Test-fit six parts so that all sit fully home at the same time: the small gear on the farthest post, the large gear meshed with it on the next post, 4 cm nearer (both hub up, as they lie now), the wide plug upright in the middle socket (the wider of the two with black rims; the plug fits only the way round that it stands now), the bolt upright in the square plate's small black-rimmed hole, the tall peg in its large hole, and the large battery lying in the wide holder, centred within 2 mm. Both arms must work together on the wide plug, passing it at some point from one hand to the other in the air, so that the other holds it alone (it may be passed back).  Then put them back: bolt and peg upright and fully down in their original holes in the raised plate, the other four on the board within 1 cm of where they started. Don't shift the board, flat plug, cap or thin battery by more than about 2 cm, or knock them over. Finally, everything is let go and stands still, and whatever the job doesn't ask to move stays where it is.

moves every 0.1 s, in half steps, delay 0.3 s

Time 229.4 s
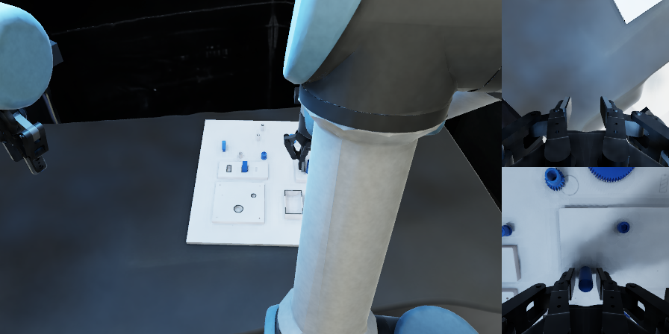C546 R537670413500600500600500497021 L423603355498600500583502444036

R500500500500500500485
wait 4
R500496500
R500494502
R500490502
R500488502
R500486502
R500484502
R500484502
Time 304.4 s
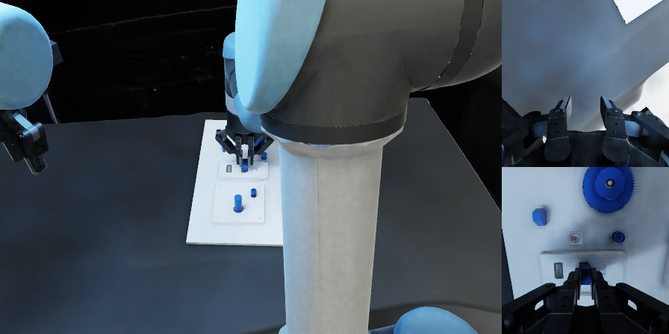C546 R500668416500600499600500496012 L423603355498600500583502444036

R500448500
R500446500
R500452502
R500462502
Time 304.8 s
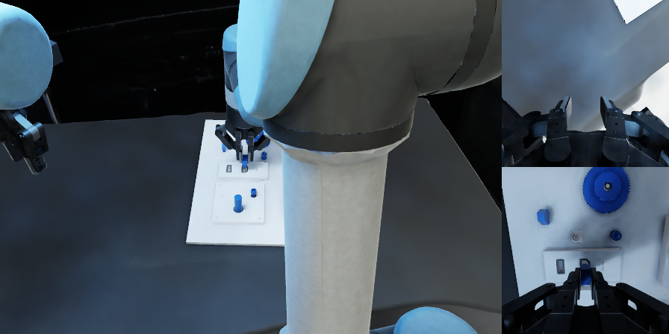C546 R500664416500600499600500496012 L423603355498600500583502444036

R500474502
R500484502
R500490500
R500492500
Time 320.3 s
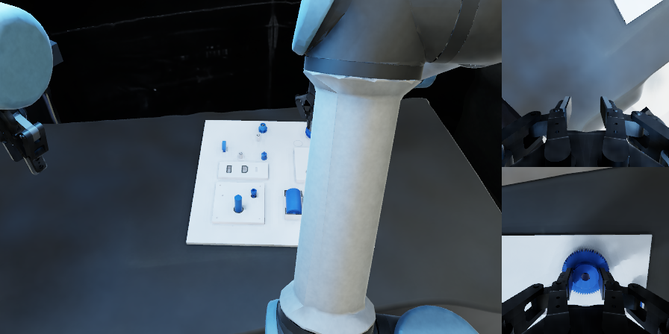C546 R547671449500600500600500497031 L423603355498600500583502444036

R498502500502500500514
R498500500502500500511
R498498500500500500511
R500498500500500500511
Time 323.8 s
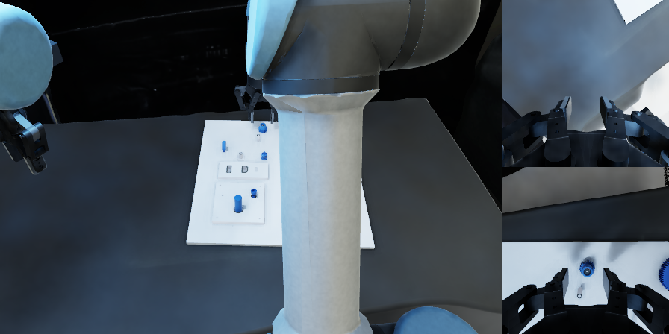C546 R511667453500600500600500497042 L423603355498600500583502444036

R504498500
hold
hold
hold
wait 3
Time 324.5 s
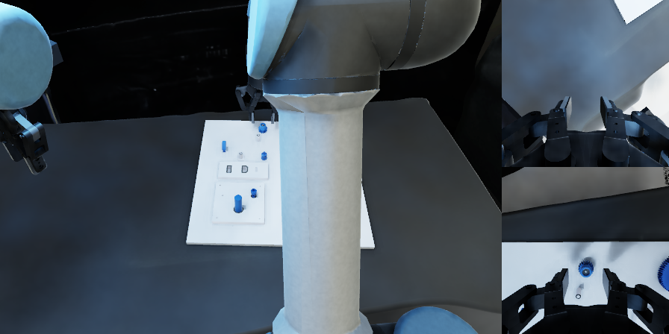C546 R511668452500600500600500497042 L423603355498600500583502444036

R498506500
R496520500
R496528500
R496526500
R496522500
R496516498
R496512498
R496510498
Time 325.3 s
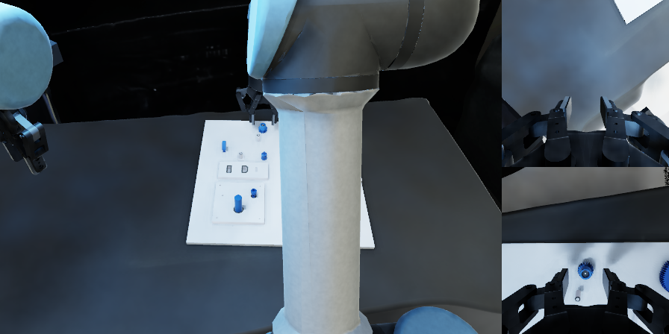C546 R511669453500600501600500497042 L423603355498600500583502444036

R496510498
R496508498
R496506498
R498504500
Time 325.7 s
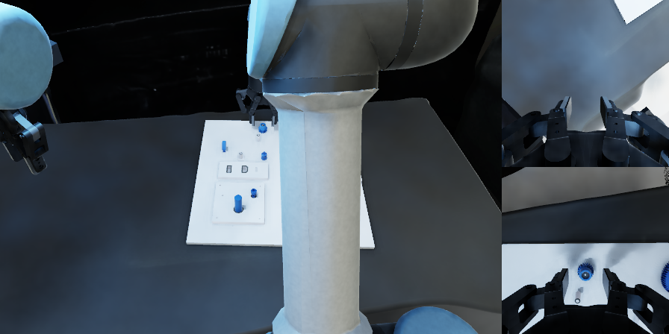C546 R511670453500600501600500496042 L423603355498600500583502444036

hold
hold
hold
hold
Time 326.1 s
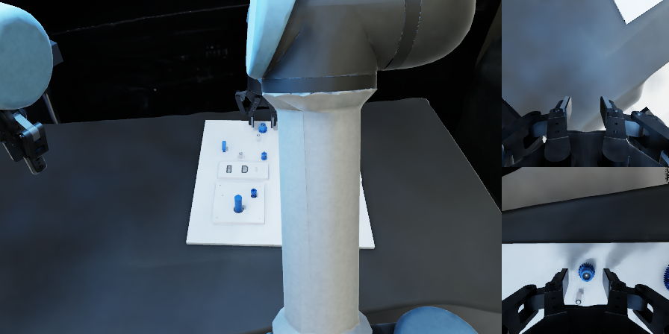C546 R511671452500600500600500497042 L423603355498600500583502444036

hold
R500498502498500500460
R500498502498500500460
R500498500498500500460
hold
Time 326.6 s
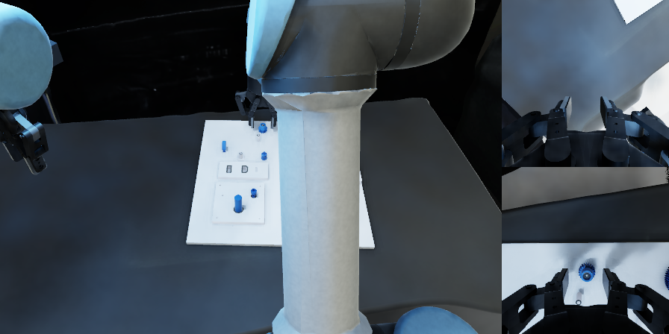C546 R511671452500600500600500497042 L423603355498600500583502444036

R500500500500500500466
R500500500500500500481
R500500500500500500486
R500500500500500500486
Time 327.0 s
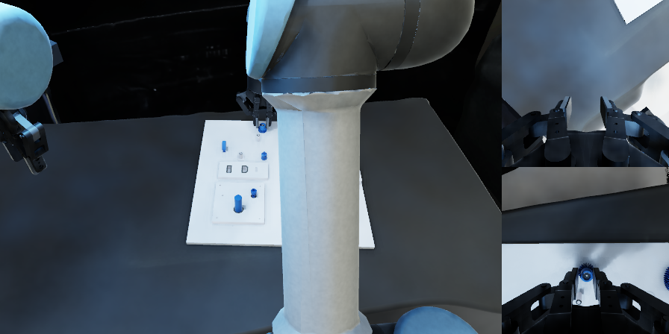C546 R511671453500600500600500497014 L423603355498600500583502444036

R500500500500500500486
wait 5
R500496502
R500484502
R500472502
R500462502
R500462502
R500460500
R500460500
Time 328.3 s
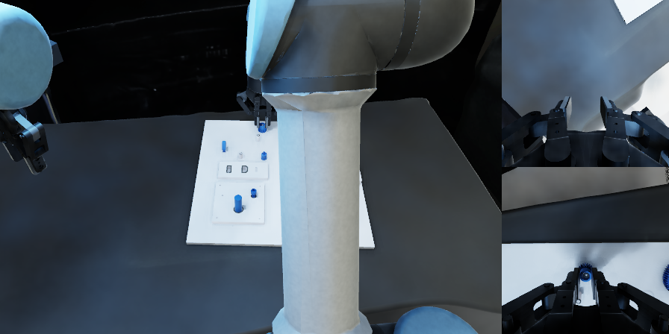C546 R511670453500600499600500497014 L423603355498600500583502444036

R500466500
R500474500
R500480500
R500486500
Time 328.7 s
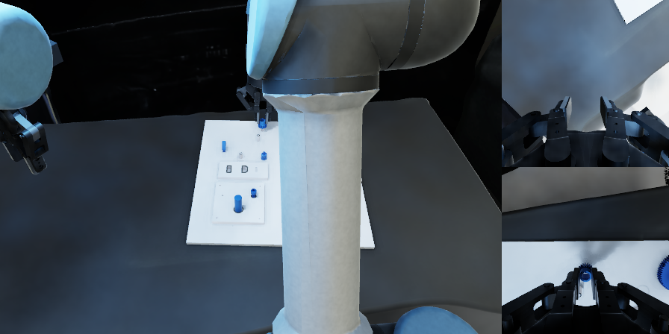C546 R511666452500600499600500497014 L423603355498600500583502444036

R500488500
R500490502
R500490502
R500494500
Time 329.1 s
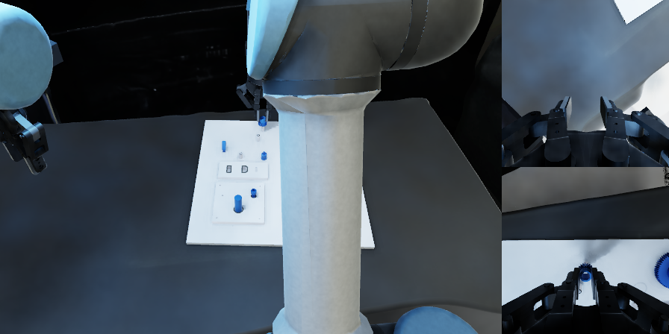C546 R511665452500600499600500497014 L423603355498600500583502444036

R500496500
hold
hold
hold
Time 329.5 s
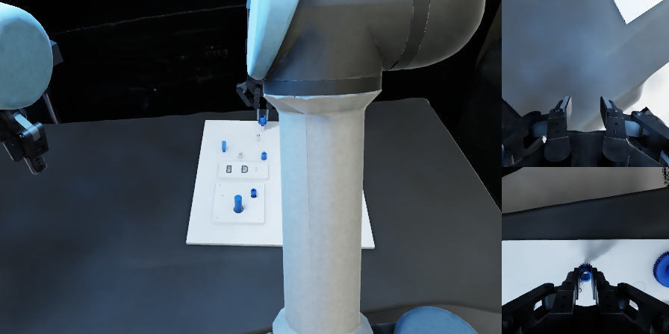C546 R511664452500600500600500497014 L423603355498600500583502444036

hold
R525510488
R576524461
R625538431
R638542420
R611534434
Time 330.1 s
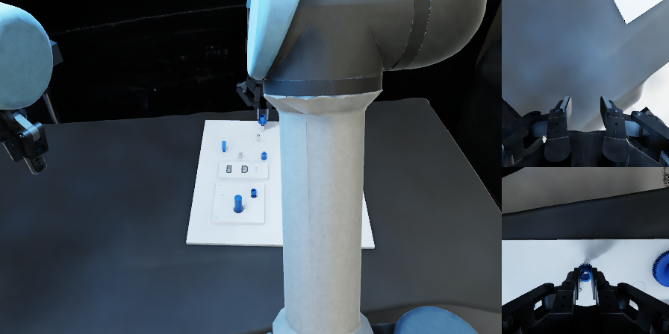C546 R512664452500600500600500497014 L423603355498600500583502444036

R575522455
R543512474
R523506486
R513504493
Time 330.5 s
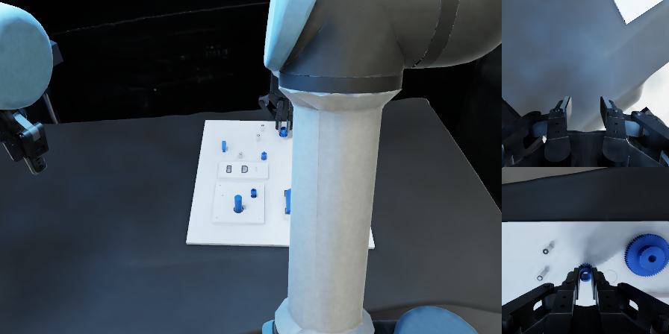C546 R527668443500600500600500497014 L423603355498600500583502444036

R508502497
R504502498
R502500500
hold
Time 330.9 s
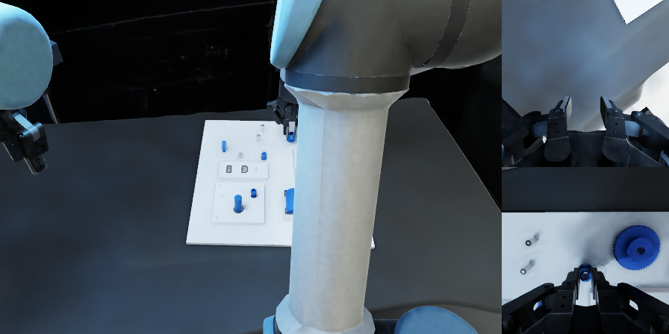C546 R529669442500600500600500497014 L423603355498600500583502444036

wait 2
R498504502502500500490
R498508502
R498510502
R498512500
R498514498
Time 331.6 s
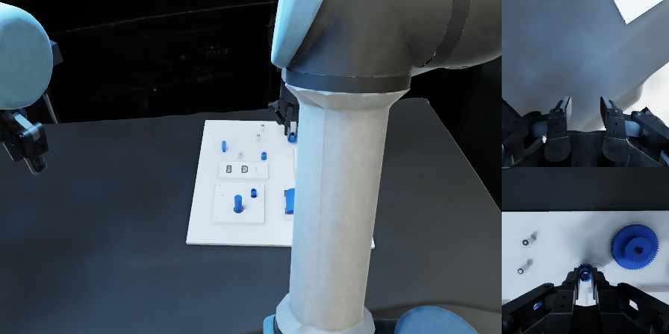C546 R529669442500600500600500497014 L423603355498600500583502444036

R498516498
R498516498
R498514498
R498512498
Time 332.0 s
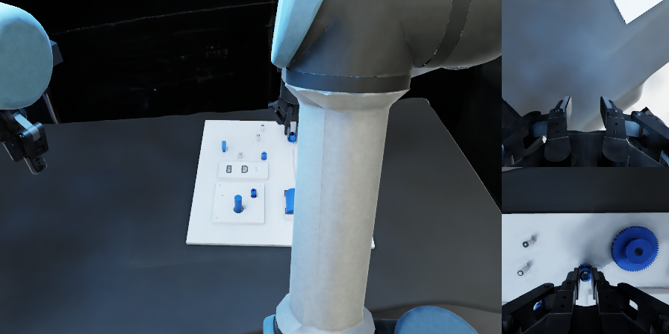C546 R529670442500600501600500497014 L423603355498600500583502444036

R498510498500500500514
R498508496500500500513
R498508496500500500513
R498506498500500500513
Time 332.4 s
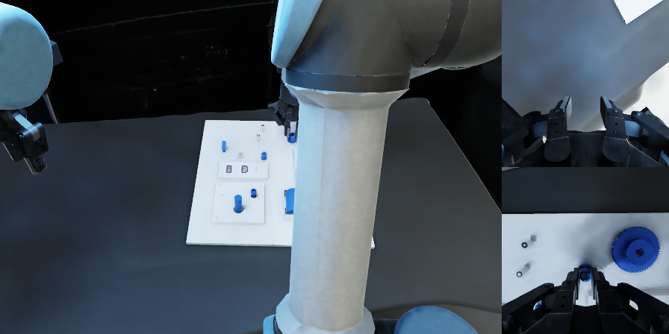C546 R529670442500600501600500497014 L423603355498600500583502444036

R500492498500500500512
R500478500
R500474500
R500474500
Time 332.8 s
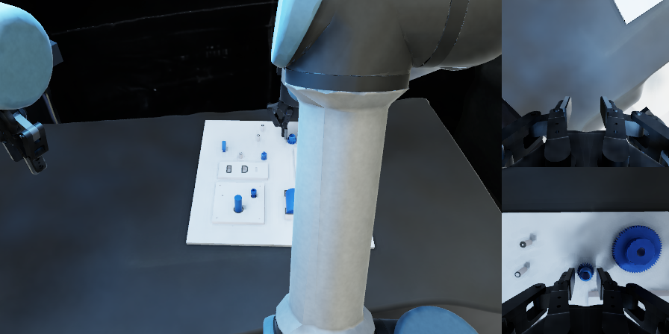C546 R529671442500600501600500497028 L423603355498600500583502444036

R500478502
R500482504
R500484504
R499486506
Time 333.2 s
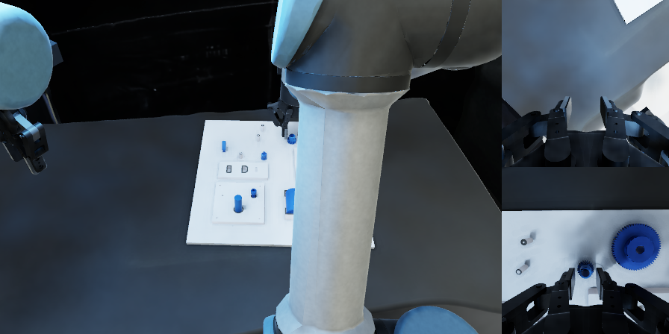C546 R529670441500600501600500497027 L423603355498600500583502444036

R499486506
R500490504
R500494502
hold
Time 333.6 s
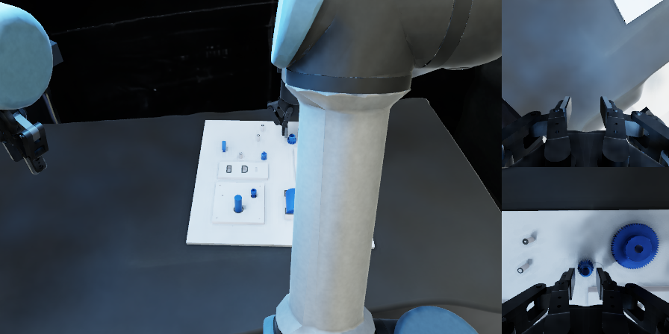C546 R529669441500600501600500497027 L423603355498600500583502444036

hold
hold
hold
hold
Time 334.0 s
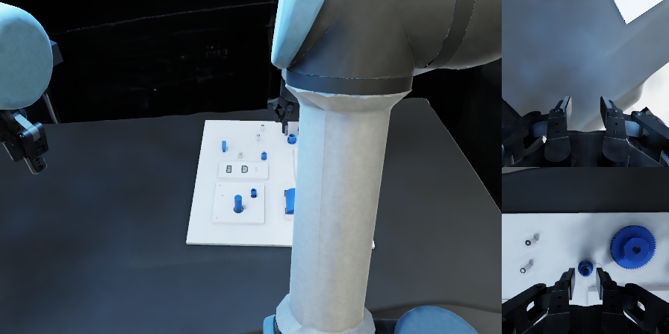C546 R529668442500600502600500497027 L423603355498600500583502444036

hold
R480500474
R436492412
R386486325498500500500
R351482245
R376486278
R386492260
R416498299498500500500
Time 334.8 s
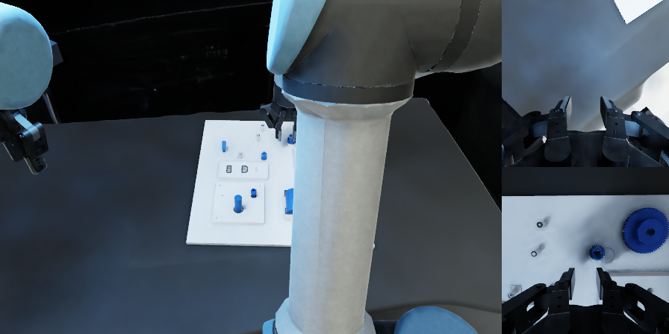C546 R520667429500600501600500497027 L423603355498600500583502444036

R444500352
R467500404
R483500446
R492500473
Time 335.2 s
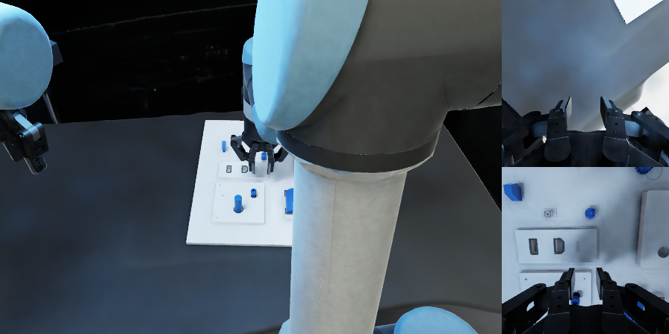C546 R507665403500600500600500497027 L423603355498600500583502444036

R497500488
R499500494
hold
hold
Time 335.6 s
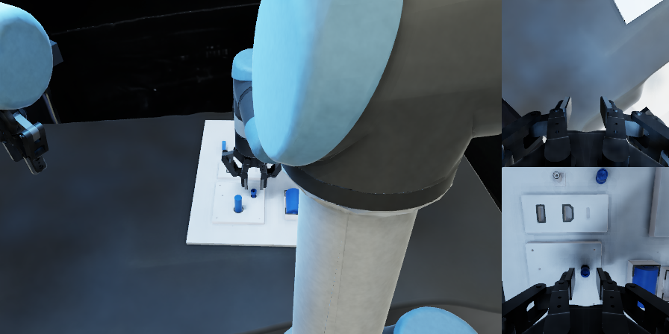C546 R505665396500600500600500497027 L423603355498600500583502444036

hold
hold
hold
R500510502
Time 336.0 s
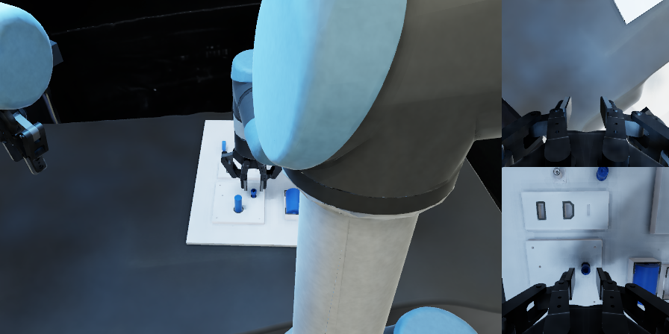C546 R505665396500600500600500497027 L423603355498600500583502444036

R500528502
R500538502
R502536500
R502528500
R502518498
R502512498
R500508498
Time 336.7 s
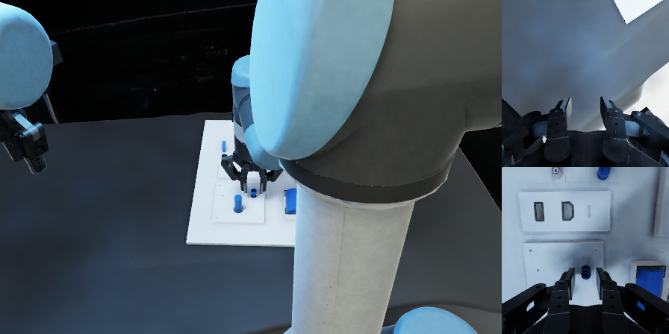C546 R505668396500600500600500497027 L423603355498600500583502444036

R500506498
R500506498
R502504498
hold
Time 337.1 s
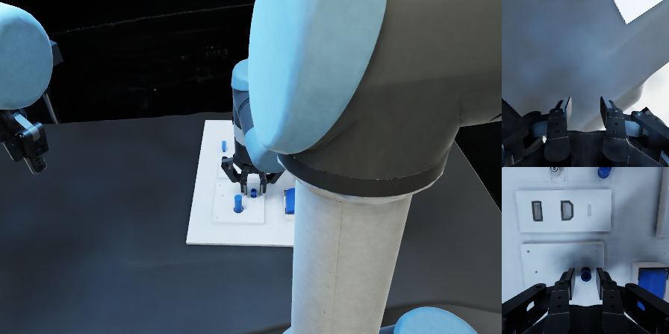C546 R505670396500600500600500497027 L423603355498600500583502444036

hold
hold
hold
hold
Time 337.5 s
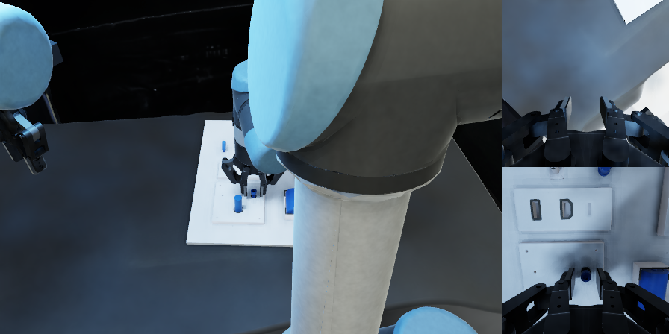C546 R505670396500600500600500497027 L423603355498600500583502444036

R500498502500500500473
R500498502500500500473
R500498502500500500473
hold
R500498502500500500481
R500498502500500500488
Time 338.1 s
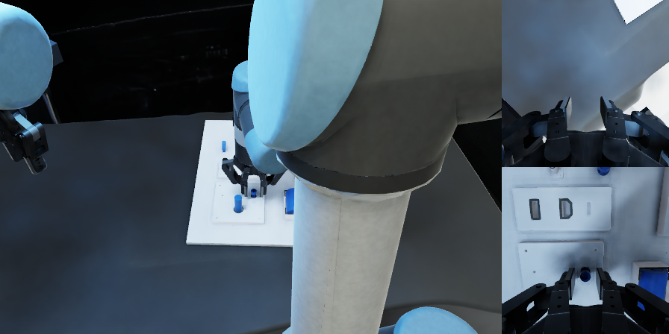C546 R505670396500600500600500497019 L423603355498600500583502444036

R500498502500500500488
R500500502500500500488
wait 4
R500498502
R500496502
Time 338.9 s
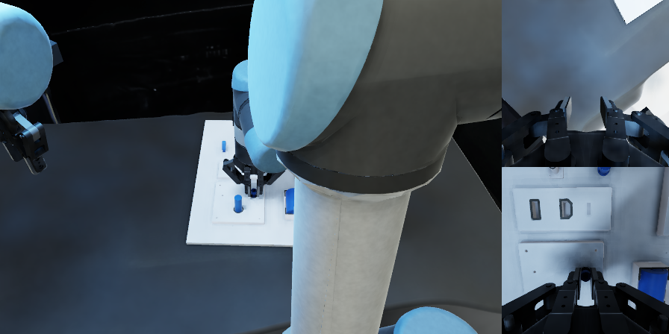C546 R505670396500600499600500497012 L423603355498600500583502444036

R500494502
R500492502
R500490502
R500488502
R500486502
R500486502
R500484502
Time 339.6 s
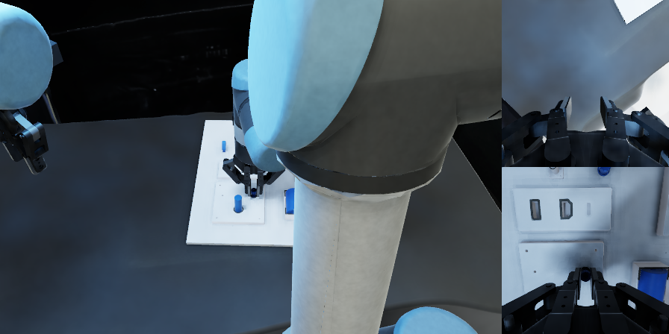C546 R505670396500600499600500497012 L423603355498600500583502444036

R500484502
R500478500
R500470500
R500474500
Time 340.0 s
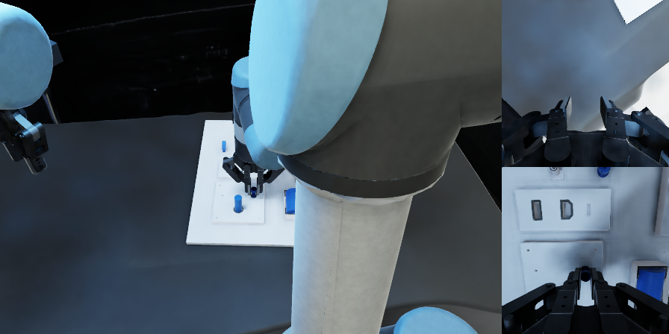C546 R505669396500600499600500497012 L423603355498600500583502444036

R500478500
R500486498
R500492498
R500494498
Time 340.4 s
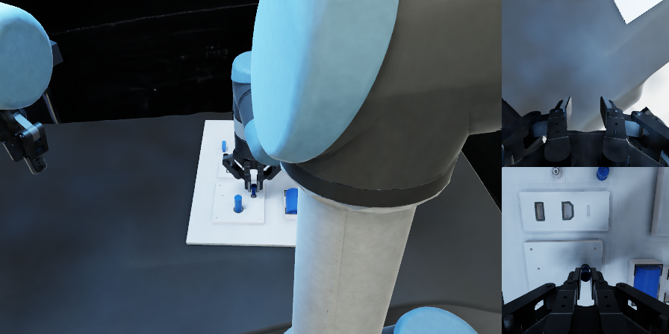C546 R505666396500600499600500497012 L423603355498600500583502444036

R500496498
hold
hold
hold
